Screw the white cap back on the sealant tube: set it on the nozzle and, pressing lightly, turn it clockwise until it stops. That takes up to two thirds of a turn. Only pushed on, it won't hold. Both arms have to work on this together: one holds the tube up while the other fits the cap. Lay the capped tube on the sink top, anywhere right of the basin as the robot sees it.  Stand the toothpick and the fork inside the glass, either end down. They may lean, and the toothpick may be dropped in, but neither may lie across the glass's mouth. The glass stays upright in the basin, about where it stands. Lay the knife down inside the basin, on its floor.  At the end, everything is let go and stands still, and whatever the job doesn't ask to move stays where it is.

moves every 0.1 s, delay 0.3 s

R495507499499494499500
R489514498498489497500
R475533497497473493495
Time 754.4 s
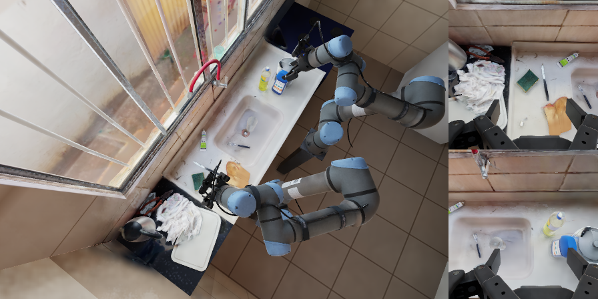C574 R573742417458587526553501585088 L480741275460588526552498585088

R465546495497462489495
R456559495498450486489
R454561493499447485494
R452562494502445485489
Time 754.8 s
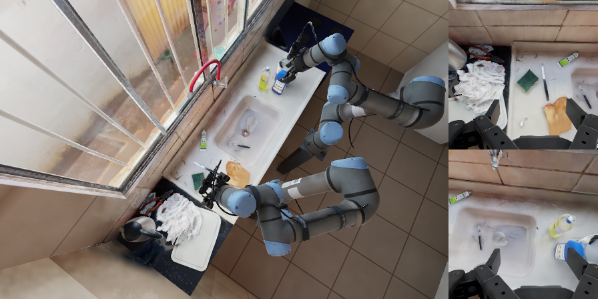C574 R568749416459590515535500594085 L480741275460588526552498585088

R453563494504445485495
R453563495508445486489
R453563495509444487494
R452562495512444489489
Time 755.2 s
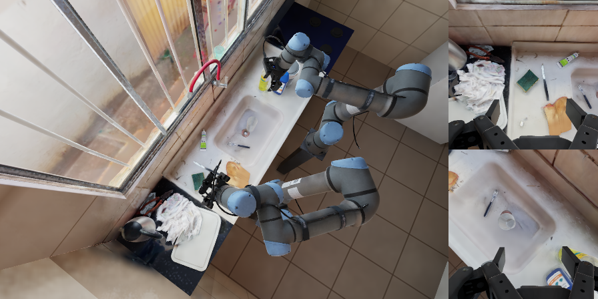C574 R549774414478597491462500592072 L480741275460588526552498585088

R451562496513444491495
R450561496515446494490
R450561495515447496494
R448559493512458498495
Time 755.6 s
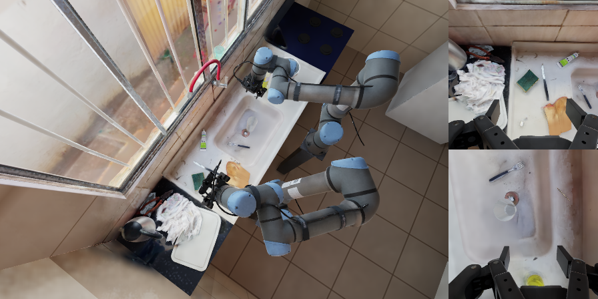C574 R532796412498600497411500546060 L480741275460588526552498585088

R448560491509467499500
R448555490505483500500
R449552490502491501500
R462537493
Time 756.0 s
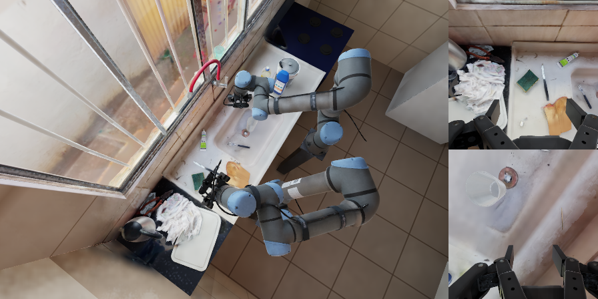C574 R514818410499599512400500492055 L480741275460588526552498585088

R473526494
R489510497
R494505498
hold
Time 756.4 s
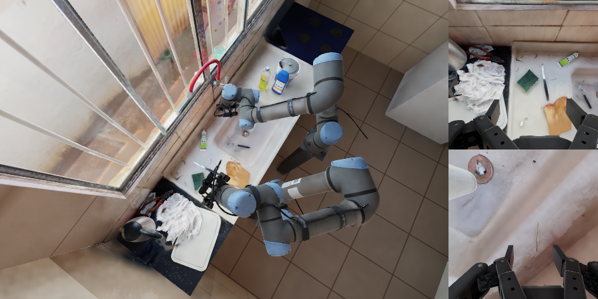C574 R500833407498599513401500484055 L480741275460588526552498585088

hold
R499509501500501500500
R498517502
R498527502
R499530502
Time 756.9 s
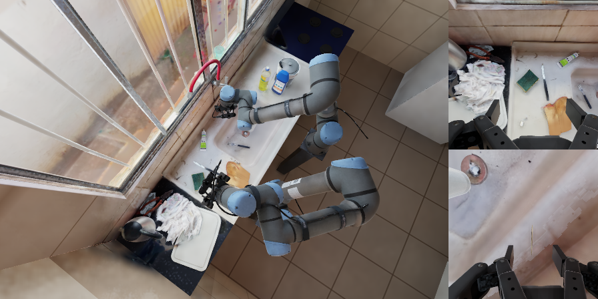C574 R498834407497599513401500484055 L480741275460588526552498585088

R500525501
R500516501
R500507500500501499460
R500503500500501499460
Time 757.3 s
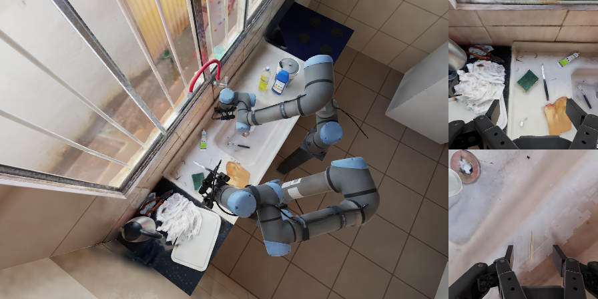C574 R497843408497599513401500485055 L480741275460588526552498585088

R500501500500501500460
R501501501500500500463
R502502500500500499479
R500500500500500500486
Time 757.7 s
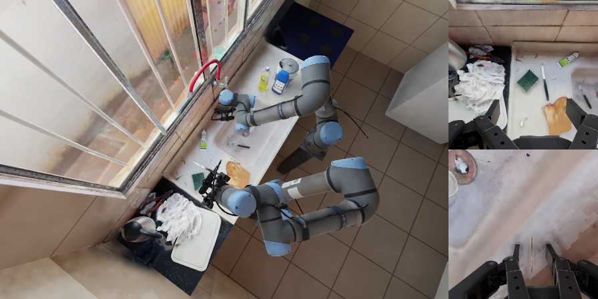C574 R497845408498599513401500486021 L480741275460588526552498585088

R500500500
hold
hold
hold
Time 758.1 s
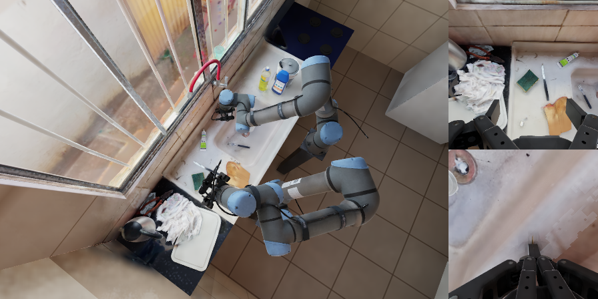C574 R497845408497599514401499486001 L480741275460588526552498585088

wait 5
R501494499
R503489499
R507477498
R510470497
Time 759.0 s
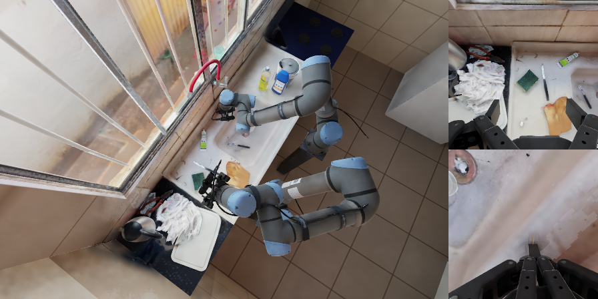C574 R497845408497599514401499486001 L480741275460588526552498585088

R509471497
R506479497
R503490499
R501496499
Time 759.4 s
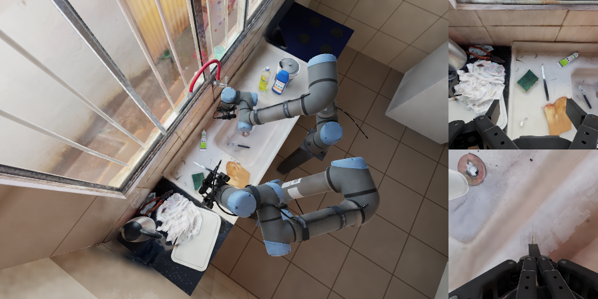C574 R500835407497599514401499486001 L480741275460588526552498585088

hold
hold
hold
R504497498
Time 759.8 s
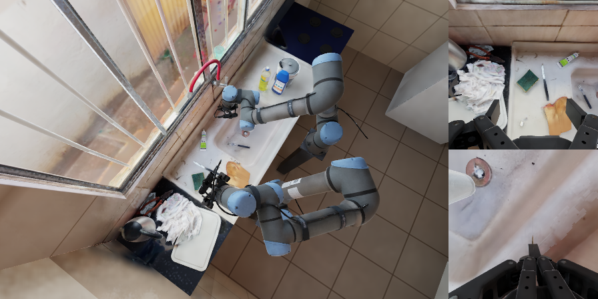C574 R501833406497599514401499486001 L480741275460588526552498585088

R509494497
R518488493497504499499
R523485491495508499499
R527482488488518499499
R528483488484524500499
R528483488477534502499
R528484487474538505499
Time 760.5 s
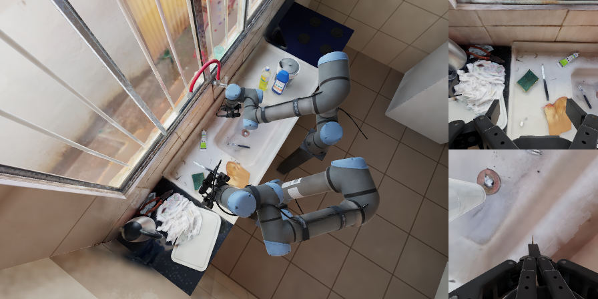C574 R509828403499600508400500495001 L480741275460588526552498585088

R528485488473541509499
R528487488474541512499
R528489488477541515499
R528491488478541518499
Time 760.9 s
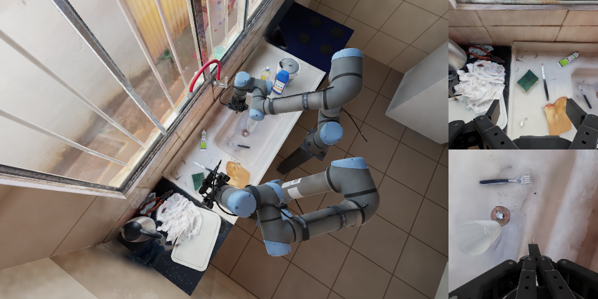C574 R519822398491597479408500539001 L480741275460588526552498585088

R529496488482541521499
R529500489484541522499
R527509490488535520499
R524516492491529518500
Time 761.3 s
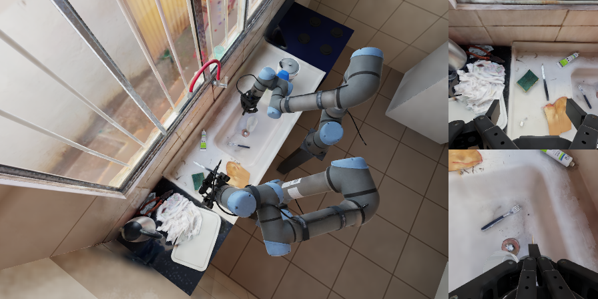C574 R529819394456583467440500580000 L480741275460588526552498585088

R519526494495519512500
R515530495498512507500
R509527497499505503500
R506521497
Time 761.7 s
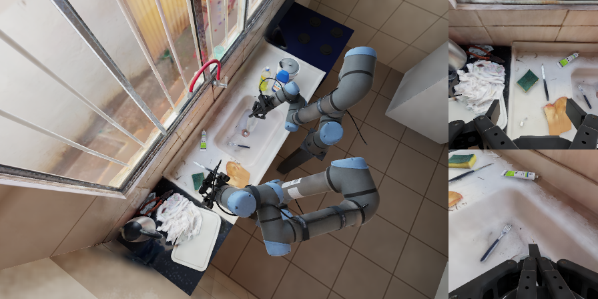C574 R538824391427566481475500597000 L480741275460588526552498585088

R502511499
R501505499
hold
hold
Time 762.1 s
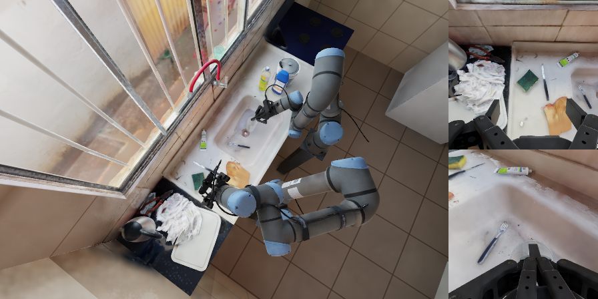C574 R540832390425564483479501598000 L480741275460588526552498585088

R495499499501500499500
R490498498
R480496495504496495514
R474496494506492491508
R469496493513484482515
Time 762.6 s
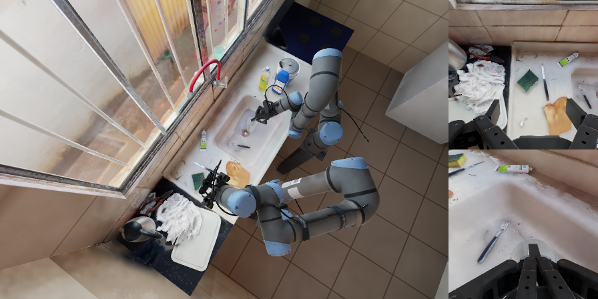C574 R539832390426565484479500598000 L480741275460588526552498585088

R470499493517479475500
R472503494522473468514
R473508494524471465507
R476515496525470464515
